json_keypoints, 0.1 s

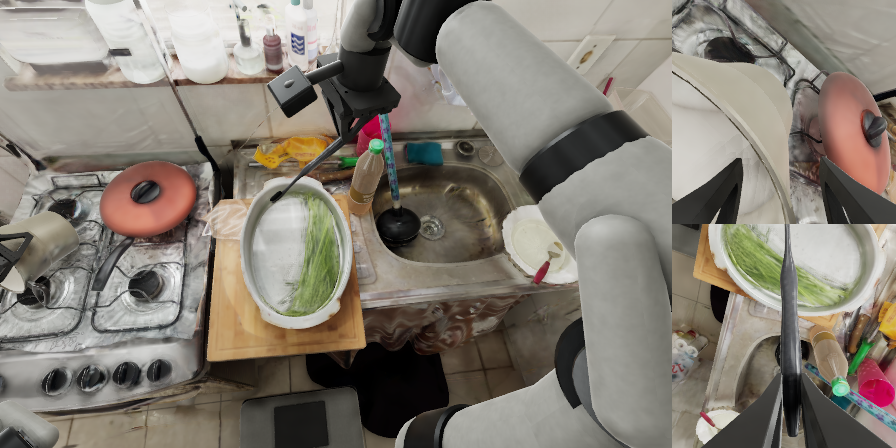R 494 -139 444, -3 9 -100, 93 36 0, 11. L 525 515 138, 82 -21 -54, 22 -75 63, 48. Camera 160 -61 799, 46 -11 -88, -13 -99 6
{"right": {"points": [498.2, -150.0, 563.2, 479.5, -144.6, 443.8, 508.7, -133.4, 443.8]}, "left": {"points": [427.1, 540.5, 202.3, 532.7, 490.0, 159.2, 517.5, 540.8, 116.4]}}

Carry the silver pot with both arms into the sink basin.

{"right": {"points": [498.2, -150.2, 563.2, 484.9, -142.7, 443.7, 503.5, -135.6, 443.8]}, "left": {"points": [427.3, 540.4, 202.1, 533.2, 489.4, 159.6, 517.8, 541.2, 116.0]}}
